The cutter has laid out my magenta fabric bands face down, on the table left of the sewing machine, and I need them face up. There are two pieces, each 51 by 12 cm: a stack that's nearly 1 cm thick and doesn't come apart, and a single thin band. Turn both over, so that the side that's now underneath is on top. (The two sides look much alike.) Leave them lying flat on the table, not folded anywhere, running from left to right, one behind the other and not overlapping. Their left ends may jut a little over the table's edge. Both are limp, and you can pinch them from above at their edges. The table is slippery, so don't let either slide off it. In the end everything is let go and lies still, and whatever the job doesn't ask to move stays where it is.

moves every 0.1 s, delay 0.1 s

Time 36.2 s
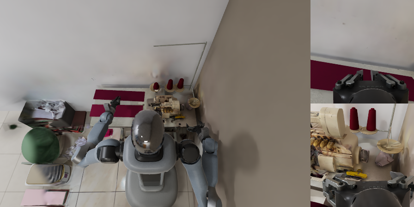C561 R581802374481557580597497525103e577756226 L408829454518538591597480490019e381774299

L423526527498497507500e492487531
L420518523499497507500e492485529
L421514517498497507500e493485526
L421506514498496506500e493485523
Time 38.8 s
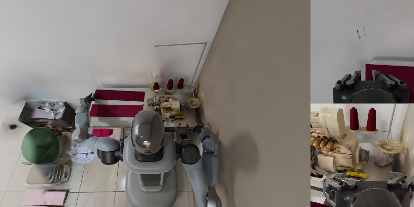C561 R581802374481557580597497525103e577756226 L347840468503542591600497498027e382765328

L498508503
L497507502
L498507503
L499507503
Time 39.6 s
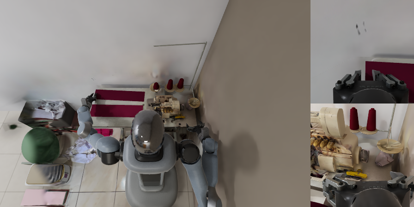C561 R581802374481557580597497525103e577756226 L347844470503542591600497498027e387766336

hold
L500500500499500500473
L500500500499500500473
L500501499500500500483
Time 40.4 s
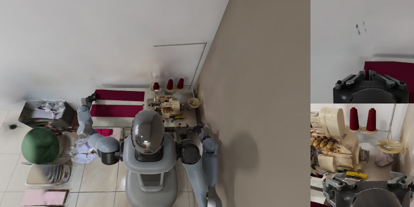C561 R581802374481557580597497525103e577756226 L347844470503542591600497498009e384764333

L497452499500500503491
L500435502502502503491
L510437505502503502491
L508440502501502502491
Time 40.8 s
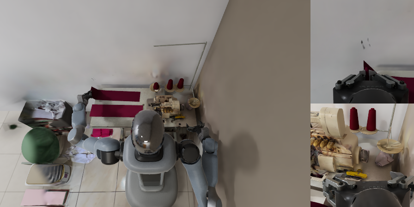C561 R581802374481557580597497525103e577756226 L343824469500543590600501499009e374758322

L503438501501502503491
L504462502
L505487502
L505502500
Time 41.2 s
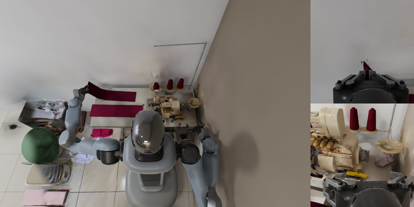C561 R581802374481557580597497525103e577756226 L344808469500542591600504498009e368752316

hold
hold
hold
hold
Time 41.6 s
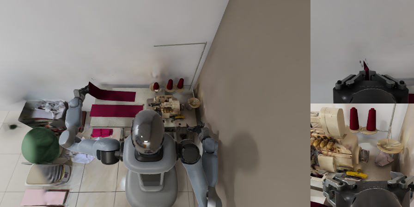C561 R581802374481557580597497525103e577756226 L344808469501543590600504498009e367751316

L498476498501500501491
L496452497502500502491
L494435496504500503491
L499438495504501503491
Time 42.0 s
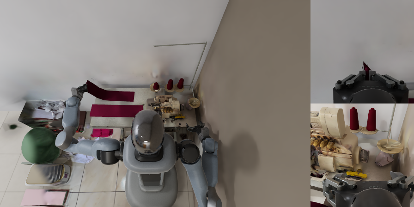C561 R581802374481557580597497525103e577756226 L342790467499540592600506499009e363744311

L501443492503501504491
L499442491503500505491
L499441489504501507491
L500442488504501508491
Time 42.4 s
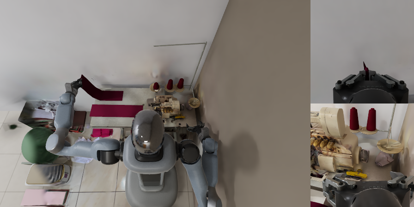C561 R581802374481557580597497525103e577756226 L340769463496537593599513499009e359734304

L499443488503500509491
L500442489503500510491
L499442490502500510491
L499442492502500510491
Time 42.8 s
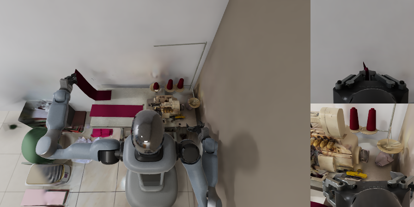C561 R581802374481557580597497525103e577756226 L339746458490534594596527500009e357722297

L498438494502500510491
L498439494501500510491
L501437494502500509491
L504437493502499508491
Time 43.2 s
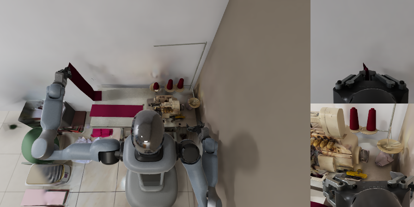C561 R581802374481557580597497525103e577756226 L337720455484531594591542502009e356717295

L515472497502500504491
L526506501
L529530502
L521519501
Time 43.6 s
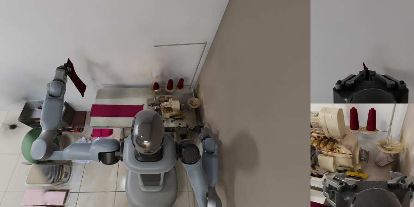C561 R581802374481557580597497525103e577756226 L345720455483529594590543502009e356716295

L521515501
L524517501500500498491
L532524501499501497491
L523515501
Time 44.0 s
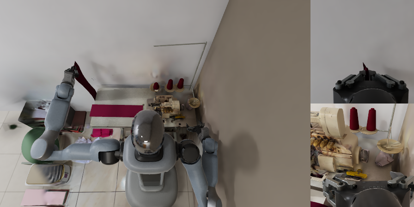C561 R581802374481557580597497525103e577756226 L354728455484530594591542502009e356717295

L525512500500502498491
L529511500501501496491
L536516500500501496491
L526511500500501497491
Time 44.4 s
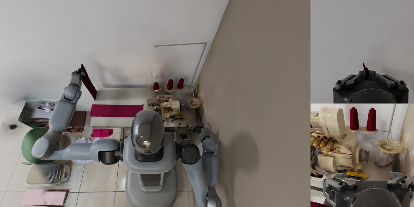C561 R581802374481557580597497525103e577756226 L365733456486531594593537502009e356719296

L526510500500501497491
L529510500500501497491
L538514500500502496491
L524509500500501497491
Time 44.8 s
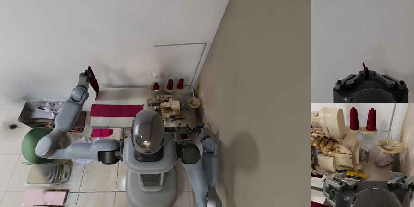C561 R581802374481557580597497525103e577756226 L377738456489531594595532501009e357724299

L525511499499501497491e501504507
L528511500500500497491e502507509
L537512500501501496491
L526507500500501497491
